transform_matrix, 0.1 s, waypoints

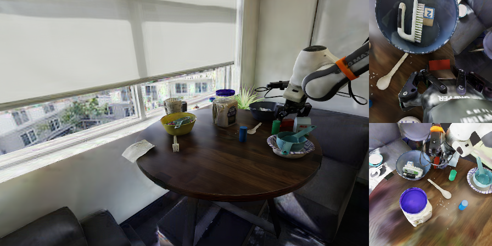R 545 -251 19, 22 -26 -94, -72 -69 2, 76. Camera 295 642 374, 68 -63 -37, -70 -71 -7
matrix: 0.660 -0.719 0.218 0.545 -0.673 -0.695 -0.255 -0.251 0.335 0.022 -0.942 0.019; gripper: 0.076

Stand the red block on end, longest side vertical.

matrix: 0.739 -0.592 0.322 0.545 -0.558 -0.805 -0.200 -0.248 0.378 -0.032 -0.925 0.043; gripper: 0.079
